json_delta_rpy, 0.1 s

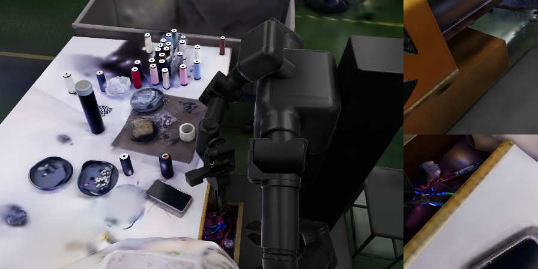R 139 162 201, -13 35 -93, 60 -71 -35, 14. L 17 186 117, 63 -40 -67, -36 61 -71, 30. Camera 114 755 1325, 10 -64 -76, -99 -16 0

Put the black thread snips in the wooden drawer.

{"right": {"position": {"x": 2.6, "y": 0.0, "z": -10.9}, "rotation": {"roll": -1.2, "pitch": -1.5, "yaw": -0.7}, "grip": 0.00}}
